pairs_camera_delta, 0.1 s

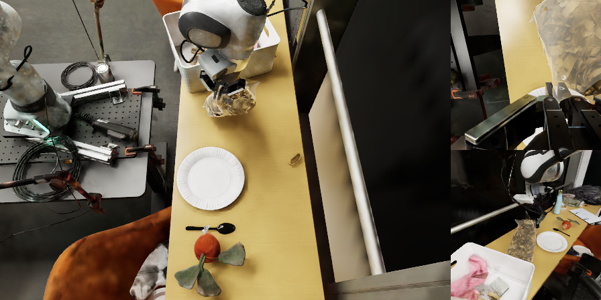R -23 -167 901, -22 37 90, 97 19 16, 10. Camera 956, 0 -46 -89

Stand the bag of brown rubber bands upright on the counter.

position x=-15 y=-24 z=-3 rotation rx=-12.8 ry=+3.5 rz=-2.3 grip=-10
